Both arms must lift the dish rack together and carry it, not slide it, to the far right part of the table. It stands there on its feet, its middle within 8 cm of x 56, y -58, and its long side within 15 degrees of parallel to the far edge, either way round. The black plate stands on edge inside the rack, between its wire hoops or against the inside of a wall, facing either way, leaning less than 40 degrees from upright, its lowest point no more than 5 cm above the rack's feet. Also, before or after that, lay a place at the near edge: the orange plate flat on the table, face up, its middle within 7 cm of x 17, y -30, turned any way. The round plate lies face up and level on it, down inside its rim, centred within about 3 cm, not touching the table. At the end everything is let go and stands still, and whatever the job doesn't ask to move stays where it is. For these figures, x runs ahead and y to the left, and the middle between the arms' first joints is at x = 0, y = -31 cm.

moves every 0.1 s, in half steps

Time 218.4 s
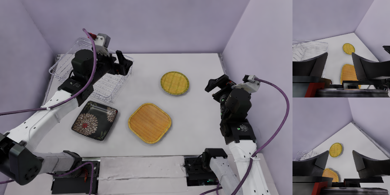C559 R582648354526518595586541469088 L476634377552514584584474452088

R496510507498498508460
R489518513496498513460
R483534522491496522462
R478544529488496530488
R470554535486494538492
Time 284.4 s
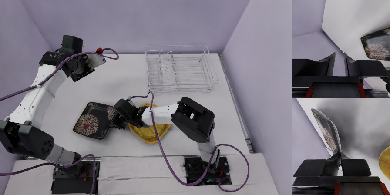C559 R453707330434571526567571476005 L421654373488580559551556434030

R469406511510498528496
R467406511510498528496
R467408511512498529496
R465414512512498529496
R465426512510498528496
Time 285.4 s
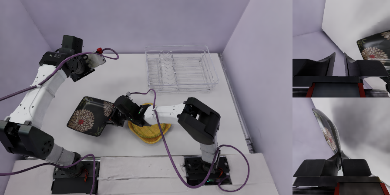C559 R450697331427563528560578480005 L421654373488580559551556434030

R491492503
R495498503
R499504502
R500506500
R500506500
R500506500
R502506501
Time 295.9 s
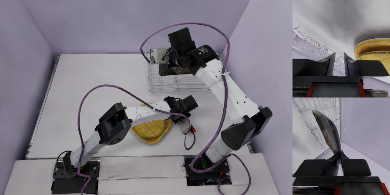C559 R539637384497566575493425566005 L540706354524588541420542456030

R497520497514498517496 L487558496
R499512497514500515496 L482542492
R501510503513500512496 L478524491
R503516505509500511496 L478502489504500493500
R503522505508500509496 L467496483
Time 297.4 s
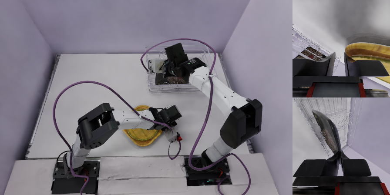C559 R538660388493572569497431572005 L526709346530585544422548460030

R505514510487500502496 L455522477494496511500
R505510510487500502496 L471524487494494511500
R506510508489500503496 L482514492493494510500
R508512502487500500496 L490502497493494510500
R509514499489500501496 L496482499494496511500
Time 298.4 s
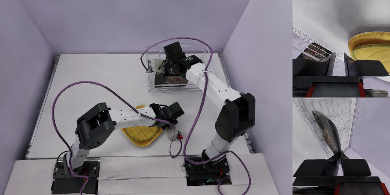C559 R537665391493576564497435576005 L525703346525587542420543458030

R510500495 L499466502
R510500495 L497474501
R508500494 L497474501
R506498494 L497474501
R501496496 L499468502
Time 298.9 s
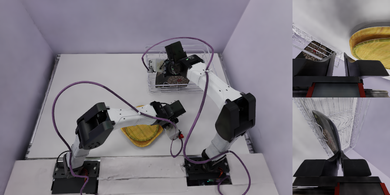C559 R539665390493577563498437578005 L525700346524588541419541458030

R499496497 L501466503501496496500
L499470502501496496500
L499474502501496496500
L499478502501496496500
L499478502502496494500
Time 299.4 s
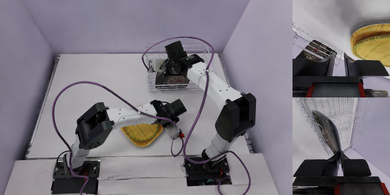C559 R539665390493578562498437578005 L525699346523588541419541458030

L501480503502496494500
L501480503502496494500
L499480502502496494500
L501482503502496494500
L501482503502496494500
L501486503
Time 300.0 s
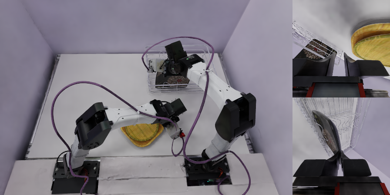C559 R539665390493578562498437578005 L526697346524588542420542457030

L502492501
hold
hold
hold
R500500500500500500526
R500500500500500500526
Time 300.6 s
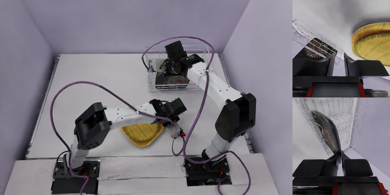C559 R538663391492576564498436577018 L526696346525587542421543456030

R500500500500500500522
R504520487493500496500
R509532480487500494500
R509532480487500494500
R507532479487500494500
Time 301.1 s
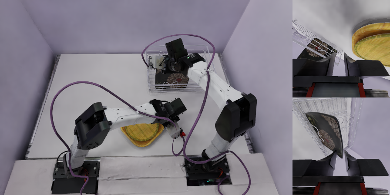C559 R538661393492574567500433574030 L526696346525587542421543456030

R507522473487500494500
R508508469490500497500
R506486468494500498500
R506470466
R503460463
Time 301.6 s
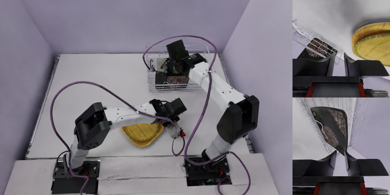C559 R540661388494577563498437577030 L526696346525587542421543456030

R501454463
R498448466
R499442470
R499442477
R500448479
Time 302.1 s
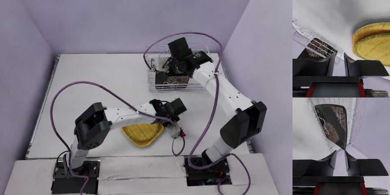C559 R541654383494578563498437578030 L526696346525587542421543456030

R498464485
R497476491
R495484494
R494482498
R494482500
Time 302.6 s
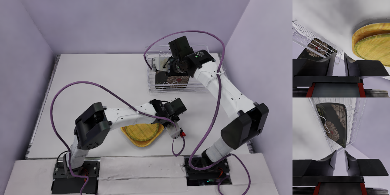C559 R541652381494578562498438578030 L526696346525587542421543456030

R493482502
R495490503
R497496501
hold
hold
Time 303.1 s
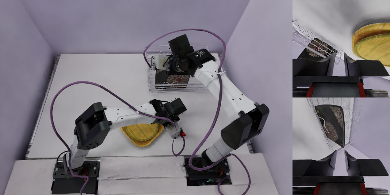C559 R541650381494577563499437577030 L526696346525587542421543456030

hold
hold
hold
hold
hold
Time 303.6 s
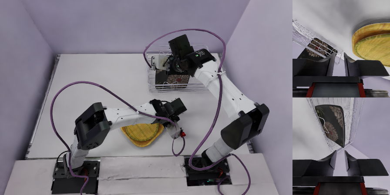C559 R541650381494577563499437577030 L526696346525587542421543456030

hold
hold
hold
hold
hold
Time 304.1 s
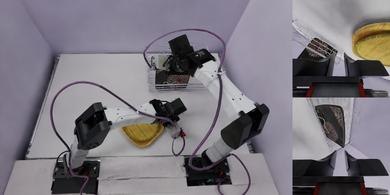C559 R541650381494577563499437577030 L526696346525587542421543456030

done
